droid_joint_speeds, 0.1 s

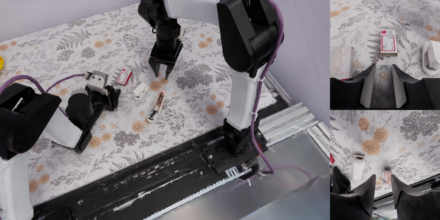R joints 14 105 80 -65 0 58, 302 -194 89, 2 -1 -100, -68 -73 -1, 31. L joints -42 129 41 79 1 -2, 360 -26 17, 72 -68 -16, -69 -73 0, 33. Camera -124 -12 690, 43 -19 -88, -41 -91 0

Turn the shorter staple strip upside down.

[0.00, 0.00, 0.00, 0.00, 0.00, 0.00, 0.65, 0.00, 0.02, -0.01, 0.02, 0.00, 0.00, 0.65]
